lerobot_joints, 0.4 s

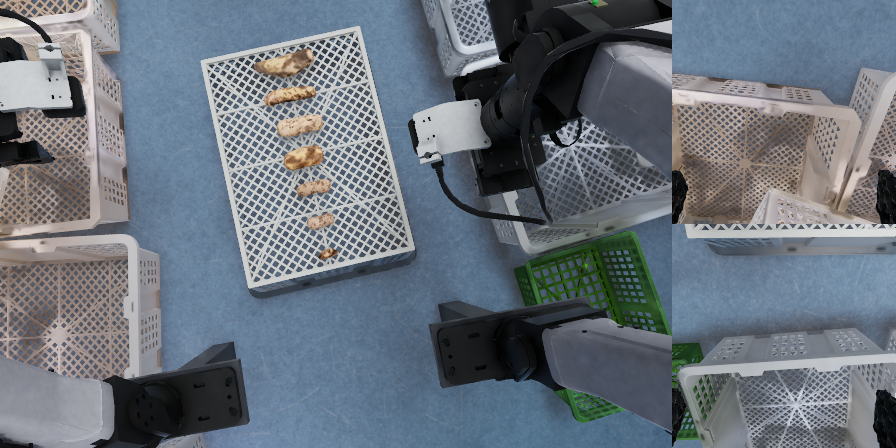R joints 2 91 54 -53 0 -90, 254 -220 346, -1 0 -100, 100 3 -1, 93. L joints 14 120 91 -61 0 100, 380 325 343, -2 0 -100, -100 -5 2, 93. Camera 143 -17 862, 9 -2 -100, -17 -98 1
{"right_j1.pos": 2.2, "right_j2.pos": 91.2, "right_j3.pos": 54.0, "right_j4.pos": -53.3, "right_j5.pos": -0.1, "right_j6.pos": -90.0, "right_grip.pos": 99, "left_j1.pos": 13.7, "left_j2.pos": 120.0, "left_j3.pos": 90.9, "left_j4.pos": -61.4, "left_j5.pos": -0.1, "left_j6.pos": 100.3, "left_grip.pos": 99}

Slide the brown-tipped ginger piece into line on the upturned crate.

{"done": true}
